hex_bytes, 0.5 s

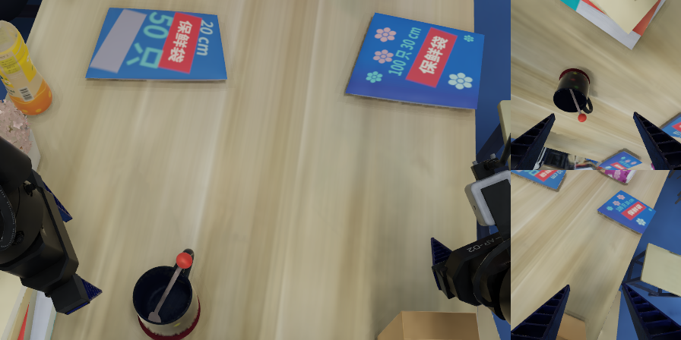R 241 657 244, -16 72 68, 92 -14 37, 71. L -212 698 229, 15 99 8, -45 0 89, 103. Camera 884, 0 90 44, 100 0 0

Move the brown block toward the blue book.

6F47407A49DA60D47A52D800800800800800800000
